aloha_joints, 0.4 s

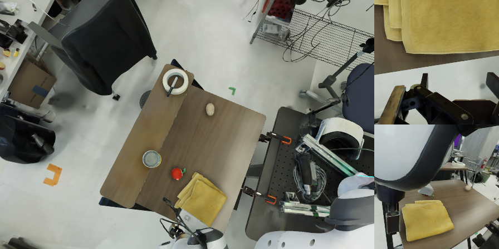R joints 31 59 6 -86 -8 144 -40, 544 411 22, -3 0 -100, -99 16 3, 90. Camera 643 166 949, 9 -21 -97, -92 -38 0
[0.536, 1.034, 0.113, -1.505, -0.143, 2.511, -0.700, 1.00]

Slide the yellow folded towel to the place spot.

[0.555, 1.071, 0.098, -1.483, -0.171, 2.551, -0.706, 1.00]
